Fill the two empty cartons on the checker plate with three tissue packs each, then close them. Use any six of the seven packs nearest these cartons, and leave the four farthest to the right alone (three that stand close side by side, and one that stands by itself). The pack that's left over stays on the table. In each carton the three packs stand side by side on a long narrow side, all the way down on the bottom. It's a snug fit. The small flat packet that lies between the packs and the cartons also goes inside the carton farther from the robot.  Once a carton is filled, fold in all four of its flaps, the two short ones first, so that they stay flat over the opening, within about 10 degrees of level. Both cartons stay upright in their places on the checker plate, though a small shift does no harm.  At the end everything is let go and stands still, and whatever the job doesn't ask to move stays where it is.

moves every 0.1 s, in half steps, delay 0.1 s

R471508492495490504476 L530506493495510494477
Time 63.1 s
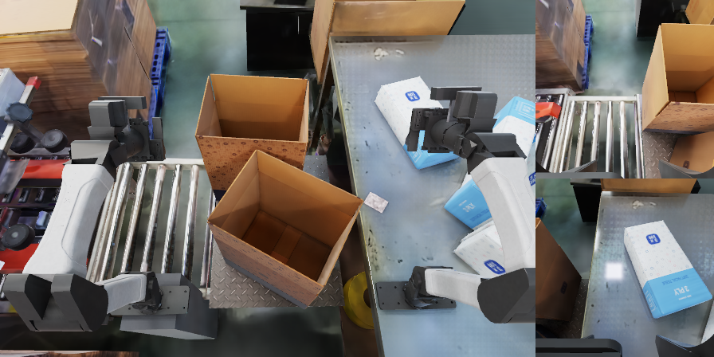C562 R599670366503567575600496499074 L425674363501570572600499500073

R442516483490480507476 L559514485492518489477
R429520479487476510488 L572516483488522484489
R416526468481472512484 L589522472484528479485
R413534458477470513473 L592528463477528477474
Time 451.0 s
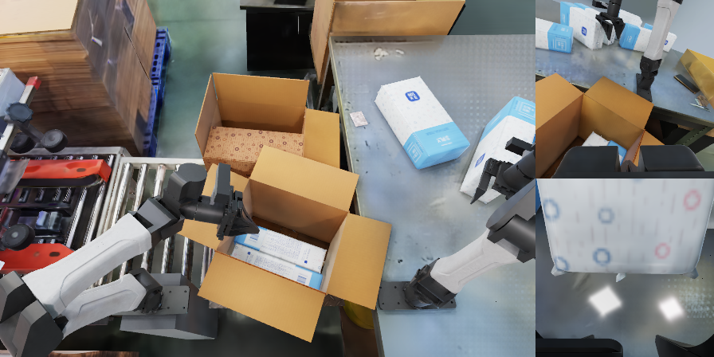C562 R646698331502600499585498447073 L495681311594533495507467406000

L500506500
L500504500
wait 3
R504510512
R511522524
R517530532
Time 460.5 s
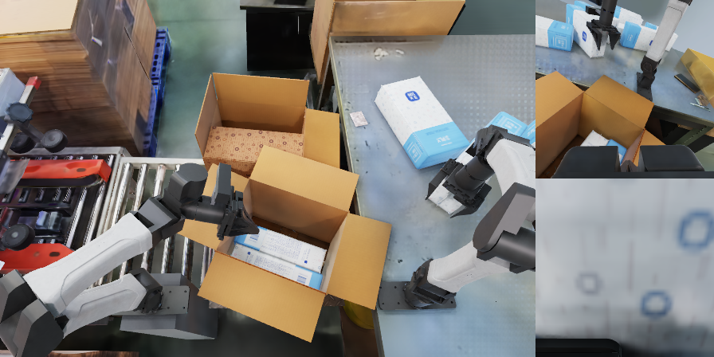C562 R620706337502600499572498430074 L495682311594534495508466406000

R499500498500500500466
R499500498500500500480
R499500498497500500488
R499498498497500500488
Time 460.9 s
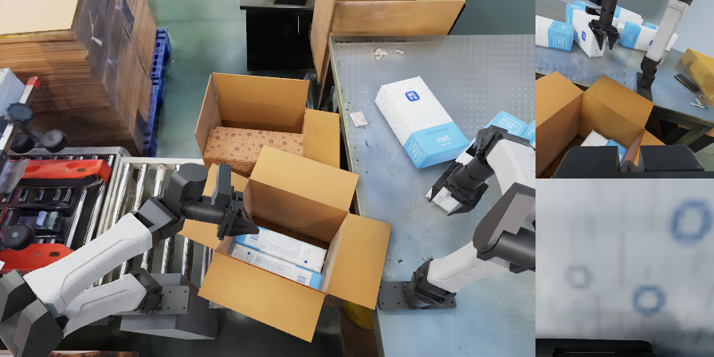C562 R620706337501600500572499430053 L495682311594534495508466406000

R499498498497500500488
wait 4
R504492502502502499490
R508484507503502498490
R507480502505504494490
R503474498507508492490
R495470484508512491490
R487464472510518490490
R469460459512520486490
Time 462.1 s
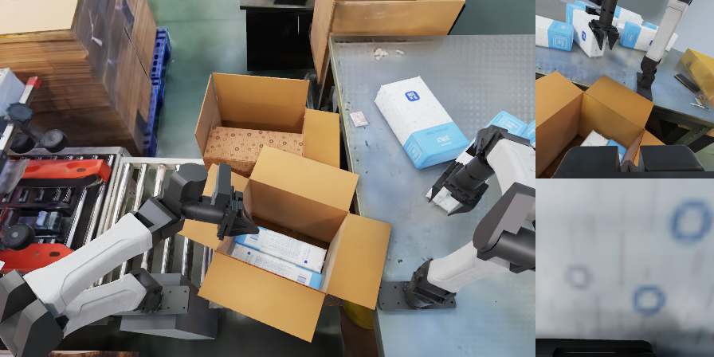C562 R619706336502600500571499429053 L495682311594534495508466406000

R455456451512522486490
R442458453512520486490
R436462458510518487490
R435466467509518486490
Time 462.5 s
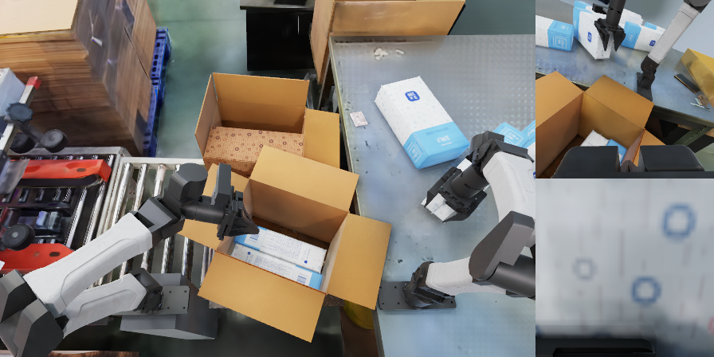C562 R612702330505600504566500425053 L495682311594534495508466406000

R437466473509518486490
R437468477511518484490
R439470479511518484490
R436476478511520484490
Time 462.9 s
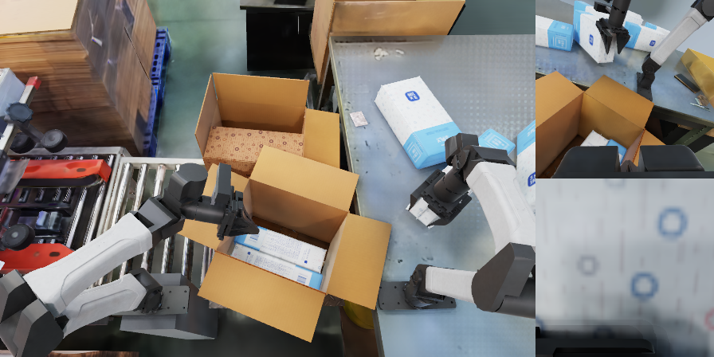C562 R598699326507600504565499424053 L495682311594534495508466406000

R436480478512522486490
R437486480512522486490
R438486482513522488490
R438488482512522489490
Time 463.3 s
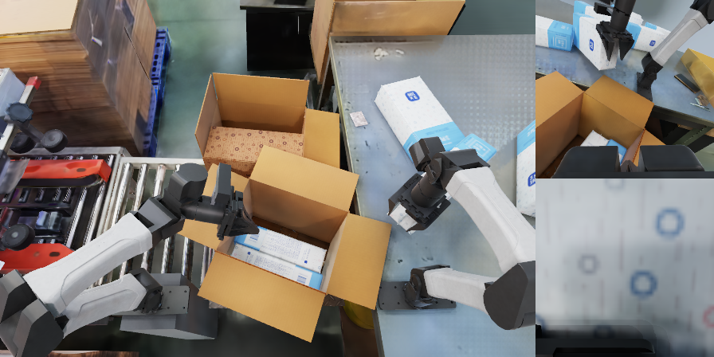C562 R584697322508600503564497423053 L495682311594534495508466406000

R440488483512524489490
R439488486512522489490
R440486490512522489490
R436484498513522490490
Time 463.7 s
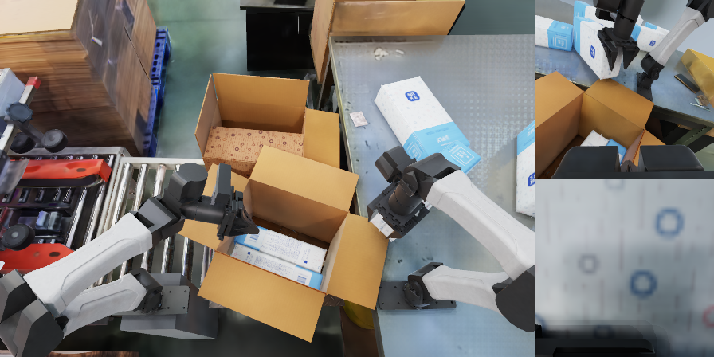C562 R568698317510599503562496422053 L495682311594534495508466406000

R431480505514522492490
R431480522515522494490
R435480540514522495490
R446478564514526495490
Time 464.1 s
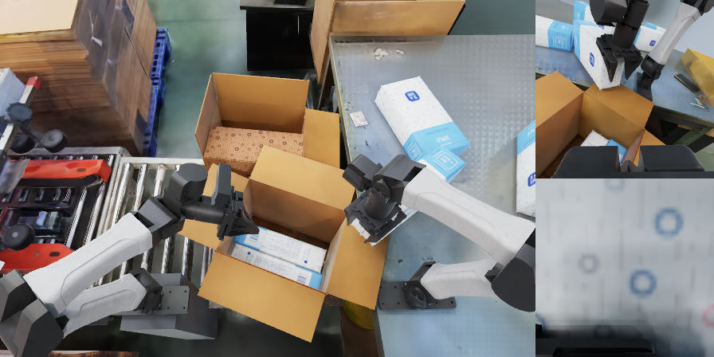C562 R556699317512599502559494420053 L495682311594534495508466406000

R454478578514528495490
R467478573515528496490
R482478562515526496490
R495478544514522495490
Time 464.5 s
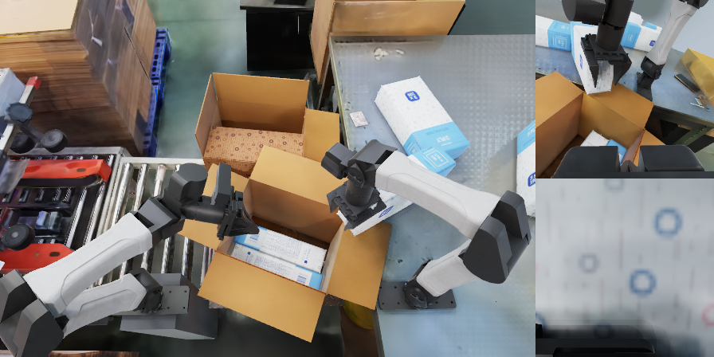C562 R546699326513599501550494414053 L495682311594534495508466406000

R503478538512520496490
R504484525510516497490
R502490516510512500490
R500498510507510502490
